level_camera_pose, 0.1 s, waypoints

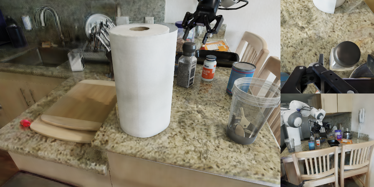R 197 185 669, -40 82 -41, -73 -1 68, 76. Camera 369, -1 53 85, 100 3 0
R549546417460582459427499568076

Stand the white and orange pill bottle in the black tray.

R562543421493599488415501553076
